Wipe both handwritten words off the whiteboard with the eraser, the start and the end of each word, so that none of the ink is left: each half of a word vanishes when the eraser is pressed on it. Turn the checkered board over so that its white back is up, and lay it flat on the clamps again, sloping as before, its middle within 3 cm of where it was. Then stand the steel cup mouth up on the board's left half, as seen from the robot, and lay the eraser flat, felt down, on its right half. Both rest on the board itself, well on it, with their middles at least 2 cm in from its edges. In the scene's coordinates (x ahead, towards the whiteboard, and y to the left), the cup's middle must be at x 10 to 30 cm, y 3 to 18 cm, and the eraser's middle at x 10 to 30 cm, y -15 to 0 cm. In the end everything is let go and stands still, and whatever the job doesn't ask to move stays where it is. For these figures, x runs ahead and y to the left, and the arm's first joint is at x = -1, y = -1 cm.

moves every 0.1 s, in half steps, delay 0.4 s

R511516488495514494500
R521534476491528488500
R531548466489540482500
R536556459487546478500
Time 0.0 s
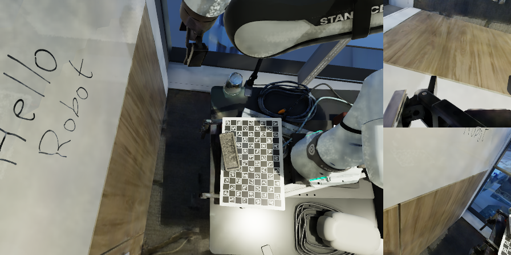C573 R493628343476597509513512402088e614533292

R537556461487548478500
R538556463485550476500
R538556463484550478500
R538554463484552478500
R537554461484552478500
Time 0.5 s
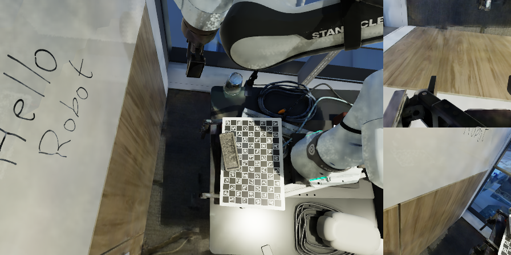C573 R498636337487599506493506400088e611532292

R537554461484552478500
R537554461484550478500
R537554461484550478500
R539554459485550476495
R537554458485552476495
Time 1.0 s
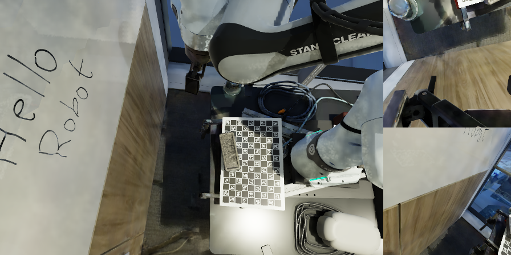C573 R504647329502600499464499407088e605532292

R537554458485552476495
R537554458484552478500
R537554458483552477500
R537552458484550475500
R537552458484550475500
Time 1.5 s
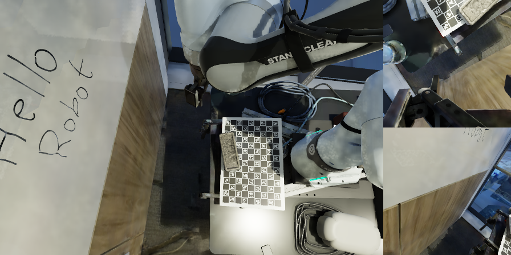C573 R511658321514598486435498424083e598531293

R537552458484550475500
R537552458484552475500
R537552458485552476500
R527536471488538483500
R523532473489536484500
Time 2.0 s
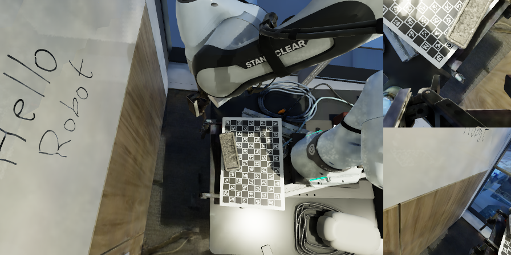C573 R517667314520594473417502444082e591532294

R520530477490534487500
R520530477490534487500
R514522485494526491500
R511520488496524492500
R507518490495522494500
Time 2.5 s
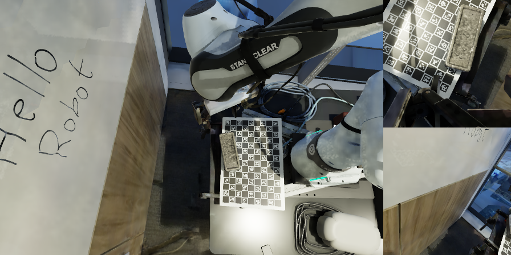C573 R523676307523589460406509466082e584533296

R507518490496520495500
R509518492496520495500
R508518493496520495500
R506518492496520495500
R505516494498518496500
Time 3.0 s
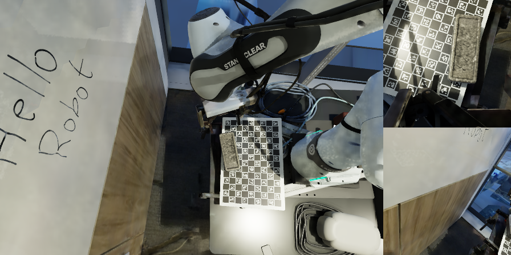C573 R525679304523586454404513476082e581534297

R504512498500514497500
R503508500501512498500
R499504502500510500500
R499502502500508500500
R498502503500508500500
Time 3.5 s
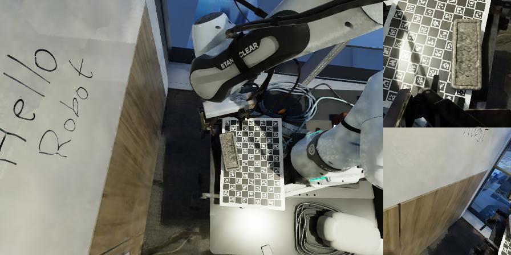C573 R526681302523584451403516482082e579534298

R498502503500506500500
R498502503
hold
hold
hold
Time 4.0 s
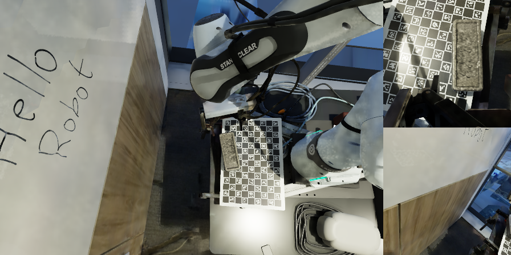C573 R526682302522584450403516484082e579534298

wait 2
R505514476
R508528456503500500500
R508528456
R509534449
R508532453
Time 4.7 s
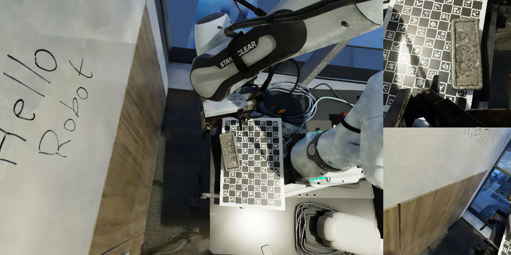C573 R526682302521584450402516486082e578535298

R505528461
R505528466
R505528474
R504526478
R502520484502494501500
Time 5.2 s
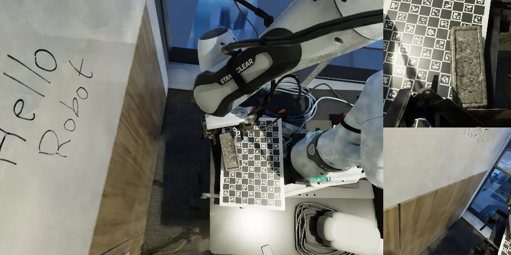C573 R528688294521584451402517488082e576535297

R502518484500492503500
R499516484500492503500
R500518483499494504500
R502518481499494504500
R503518482498494503500
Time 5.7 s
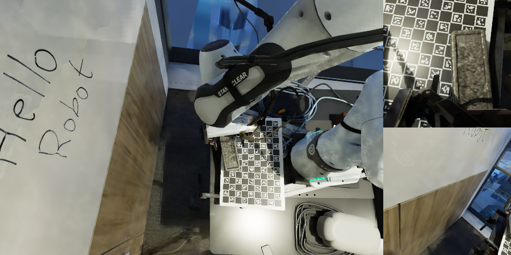C573 R529692292522585451402518489082e573536297

R502514487499492502500
R500508490499492502500
R497504490500492503500
R496502492499492504500
R496502492499494504500
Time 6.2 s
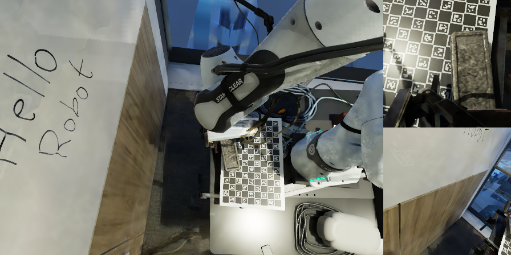C573 R530695290521585451402518489082e571537297

R496502492498494503500
R498502493499494502500
R498502496
hold
hold
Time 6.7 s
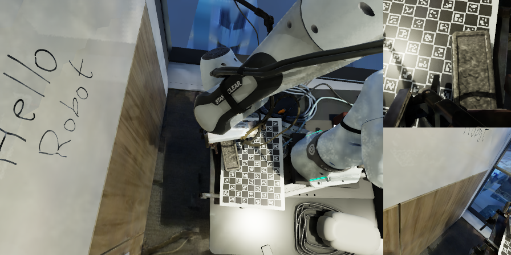C573 R530695290521585452402517487082e570537297

hold
hold
R496498502
hold
hold
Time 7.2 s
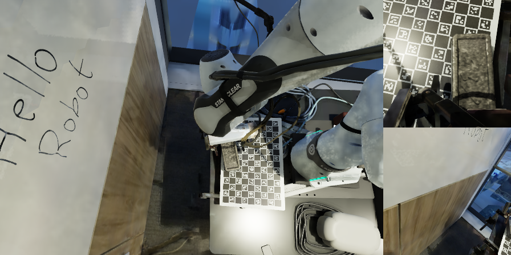C573 R530695289522585452403517485082e570537296

hold
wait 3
R503500500500500500460
R503500500500500500460
R503500500500500500460
R503500500500500500460
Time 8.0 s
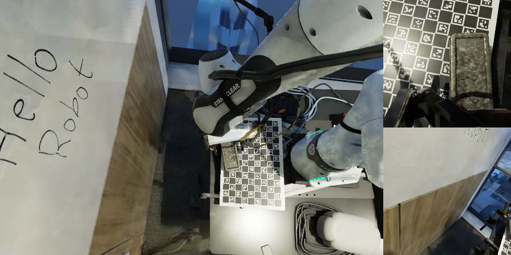C573 R530695289522585452403517485081e569537296

R503500500500500500460
R503500500500500500460
R503500500500500500460
R503500500500500500460
R503500500500500500460
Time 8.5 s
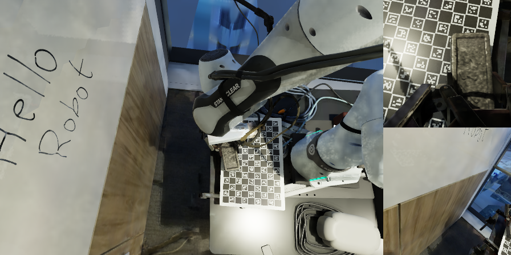C573 R529695289522585452402517485047e569537296

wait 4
R498484503
R494470505
R482436511
R470404517500502503490
R445370526499504522490
R429350531500508540490
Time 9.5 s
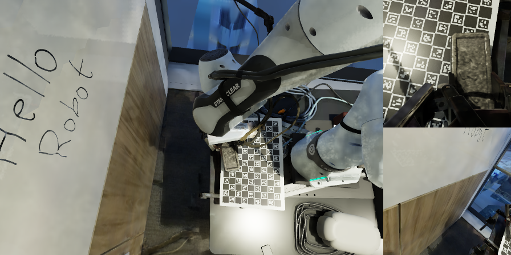C573 R529695290522585452403517485047e573536296

R419340534499508562490
R417336533498508579490
R418338528497508590490
R418344528499508597490
R418348528501508598490
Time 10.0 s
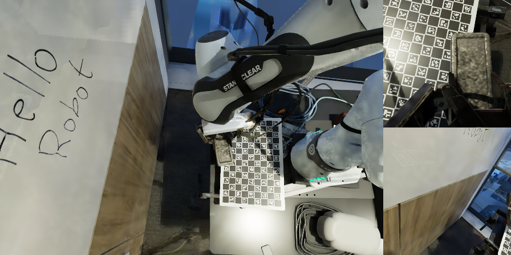C573 R517676295505588453401499487047e589533294

R416352524502508597490
R413352522502508597490
R412354521502506597490
R412354524502506597490
R411354528502506594490
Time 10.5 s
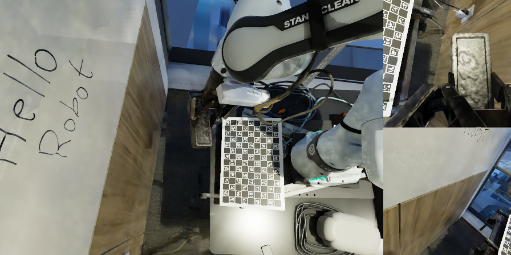C573 R501652302458578453414449492047e614533293

R414360530502508590490e519518557
R413366535502508584490e494508548
R421380531502506574490
R427394530503504565490
R438418529503504550490
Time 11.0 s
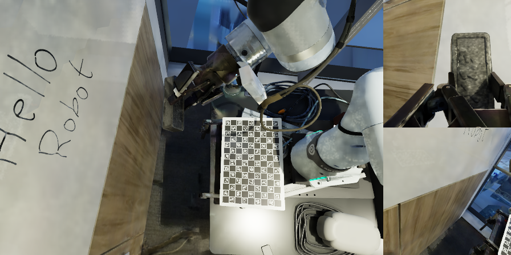C573 R484625306418536456462408495047e627537301

R449438524504504538490
R461462518505502524490
R473476512504502515490
R480484510501500508490
R484486508500500507490
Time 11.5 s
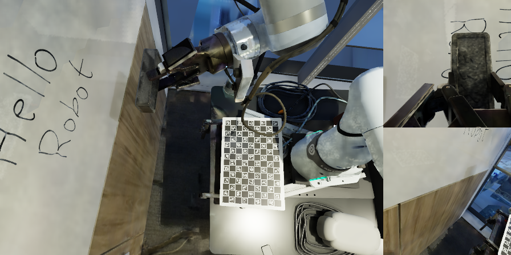C573 R475610310409507459494400496047e625538306

R485486506
R487486508
R488488506
R492492504
R494496501
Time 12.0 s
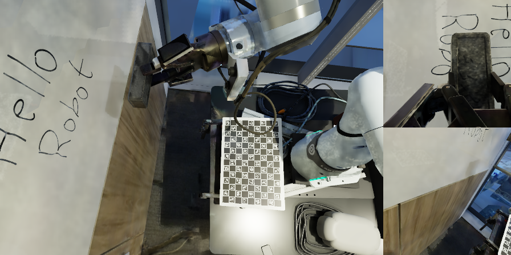C573 R473609310409504459498400495047e622537306

hold
hold
hold
hold
hold
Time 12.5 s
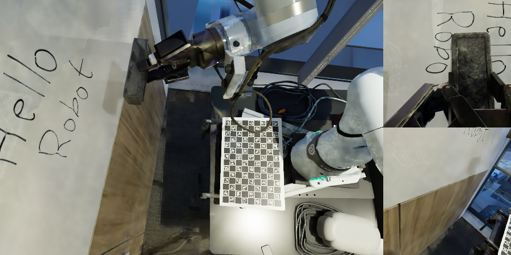C573 R471607311409502459500400495047e620537307

R476512499
R448524499
R433532499
R414544498
R404550498505498494490
R410550500505500494490
R407552500505498494490
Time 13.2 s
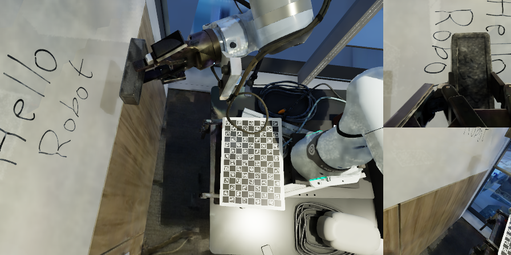C573 R467608311408499460502400496047e614536306

R404550500
R420542502
R438532503
R453522502
R462508504
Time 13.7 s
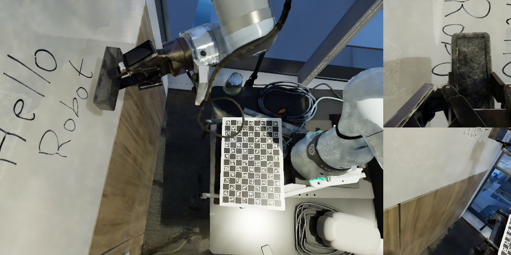C573 R451614310408501460502400495047e592533302

R468500503
R473492499495500496490
R478490496494500495490
R486484492494500495490
R490476490494500495490
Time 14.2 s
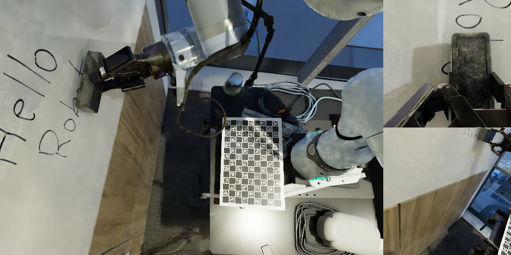C573 R443617311409502460502400491047e580534297

R490468487494500495490
R489458484494500495490
R488450483494500495490
R489440482494498498490
R488434479494498498490
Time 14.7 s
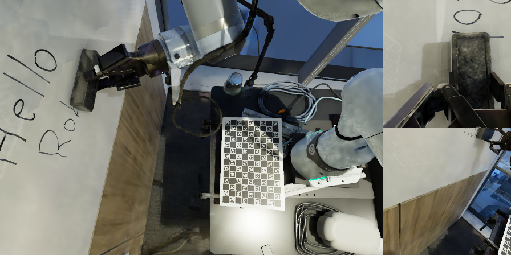C573 R442616311408502460501400491047e579534297

R490432480
R490434480
R490434480
R490434480
R492436481
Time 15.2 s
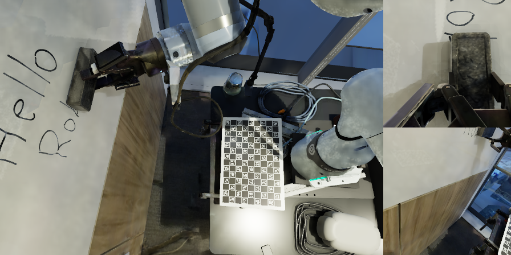C573 R442613310408503460501400492047e583533298

R490436483
R490438483
R492438484
R492438484
R492438484
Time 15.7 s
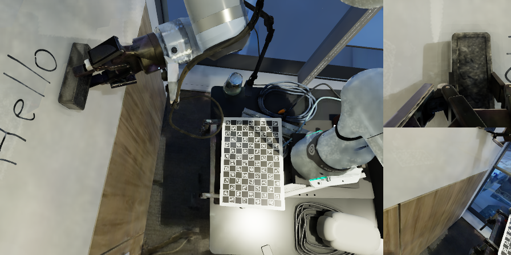C573 R441606308408502460501400493047e588533299

R492438484
R492438484
R492440484
R494440485
R494440485
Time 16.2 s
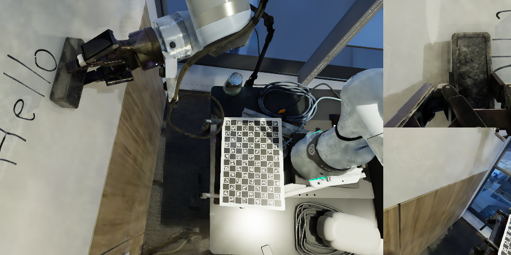C573 R441600306408502460501400493047e592533301

R494440485
R494440485
R494440485
R495442486
R495442486
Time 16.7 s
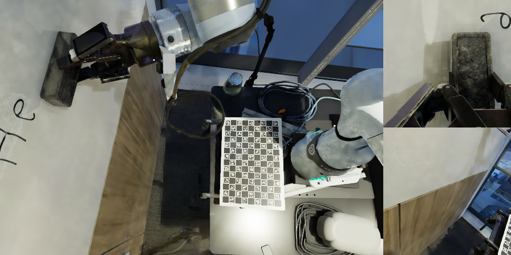C573 R441593305408502460501400494047e596533302

R495442486
R495442486
R495442486
R497444488
R497444488
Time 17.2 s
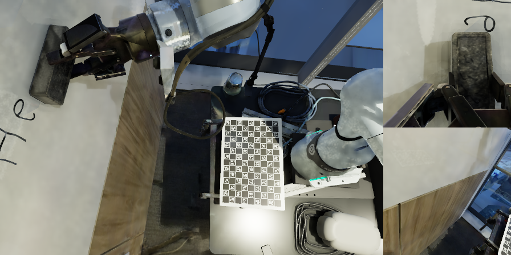C573 R440588303408501460501400494047e599533303

R497454490
R498464493
R498472496
R498478496
R497480498
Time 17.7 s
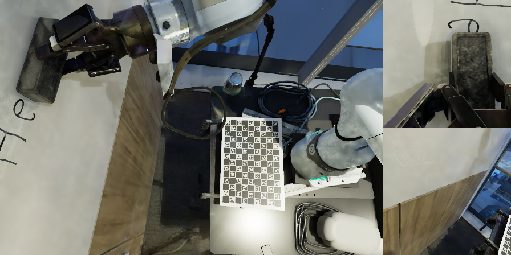C573 R440582301409501460501400494047e602533303

R498486499
R497492500
hold
hold
R499504502
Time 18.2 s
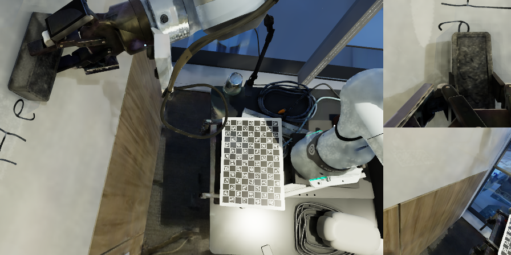C573 R440578300409503459500400494047e603533303

R499504502
R499504502
R499504502
R499504502
R499504502
R499504502
R499504502
R515498486
R530494470
R530490440
R527488415
R526494417
R522500411
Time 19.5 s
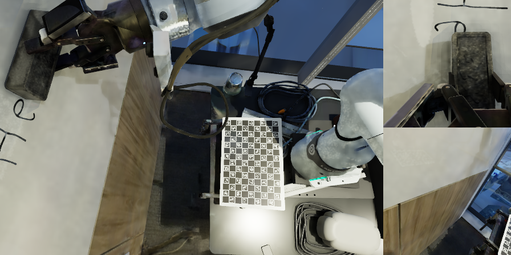C573 R440578300409503460499400494047e604533303

R516504412
R516504419
R510506437
R501508456
R493510480
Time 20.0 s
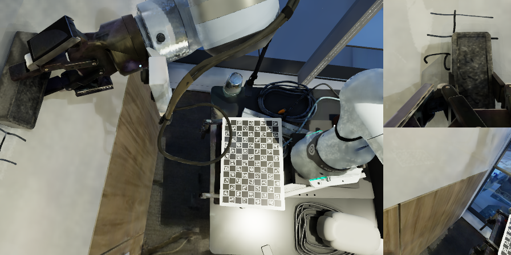C573 R440574285409503459499400496047e605533302

R486516495
R483520502
R482520504
R488522503
R492522504
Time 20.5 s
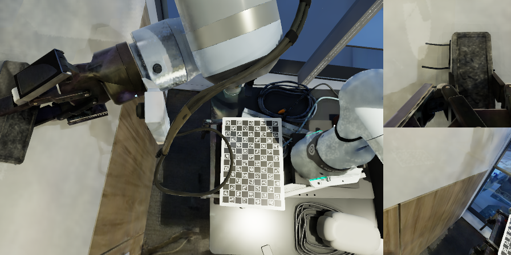C573 R439573276409502459499400496047e603532301

R495526504
R495530504
R495538504
R495546504
R495552504
R496558505
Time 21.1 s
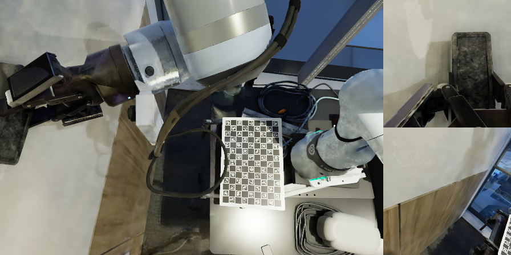C573 R437574276409503459499400495047e601532299

R496558505
R498556506
R498554509
R500550510
R500544510
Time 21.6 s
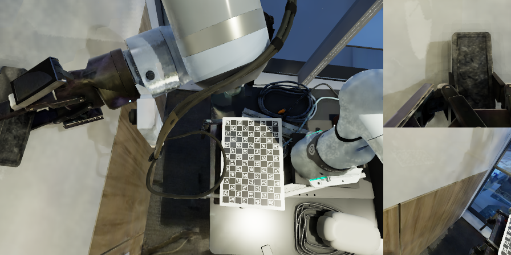C573 R437577275409503459499400496048e600532299

R500538510
R500532510
R500530510
R502530511
R502530511
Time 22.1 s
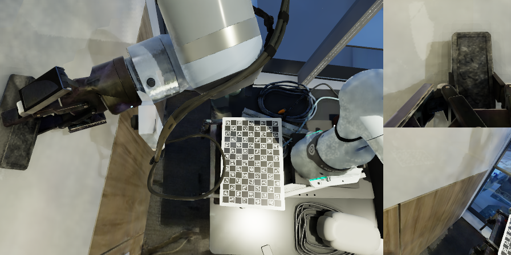C573 R437580275409503459499400495048e599532299

R502530511
R502530511
R502530511
R502530511
R502530511
R502530511
R502530511
R510532510
R520536510
R538548506504500501490
R559554502504498501490
R580582493512488491490
R598604484519478482490
R609628475526468472490
R615640471529464465490
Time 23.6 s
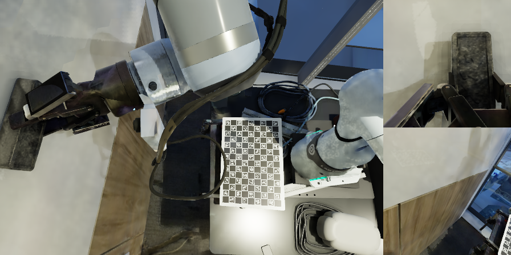C573 R438585275409506459497400494048e599532299

R614648469530462460490
R613652463530462460490
R612656462530462457490
R611658459530460457490
R609662462531460456490
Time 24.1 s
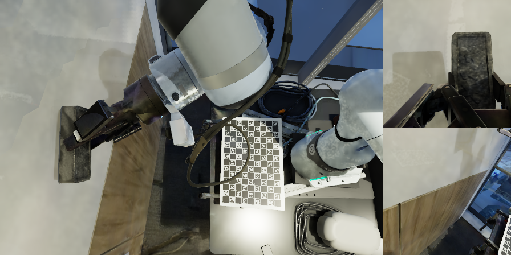C573 R451607271420529447482405475048e601532300

R607666461532460454490
R611662453532460454490
R613658447532458451490
R619648439532458451490
R623640437532458451490
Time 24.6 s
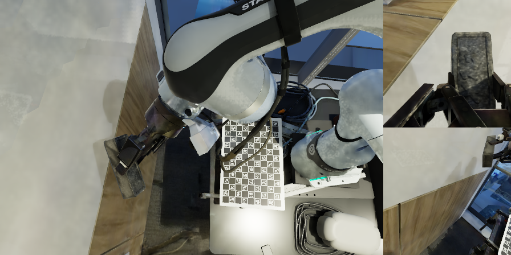C573 R466633266445559441468420450048e598532298

R629626432533458450490
R634616429533456450490
R640600421534456448490
R641588416534458448490
R643574410535458447490
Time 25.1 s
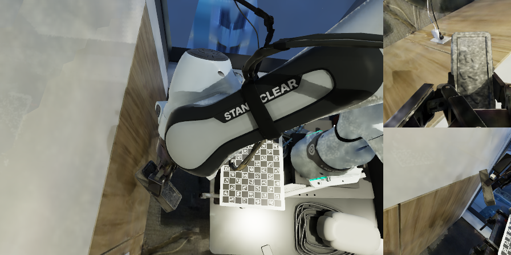C573 R483658256479583448464444426048e588532291

R644566409537458445490
R643562410538458446490
R641560413538458446490
R626566430533462453490
R611572446530468457490
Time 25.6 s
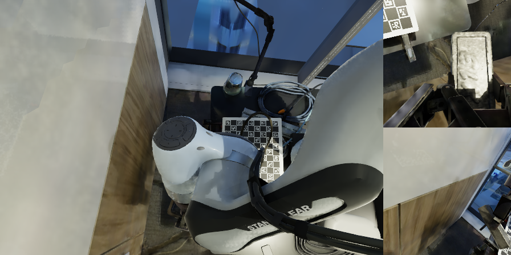C573 R507673236521593470475475406048e579534280

R587586475523478467490
R568592496517486475490
R553598513510492483490
R547598518506496489490
R539590515503498492490
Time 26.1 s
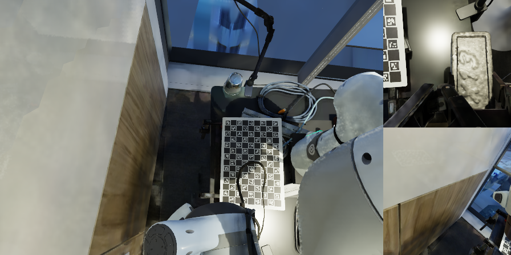C573 R525684221544590492491495401048e569539268

R537580511499498494490
R531560509496496495490e464528485
R525544507496496495490e470522493
R522530507495498494490
R519522512495498494490
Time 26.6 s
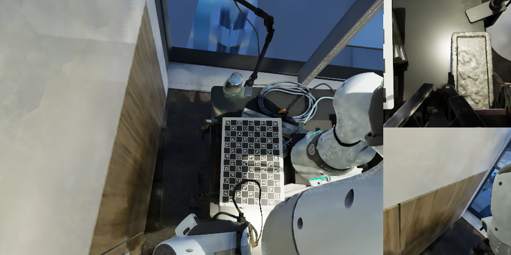C573 R530701222548588499493502400048e560547258

R518516513495498494490
R520512513495498494490
R522506511495498494490
R523502513495498496490
R523498513495498496490
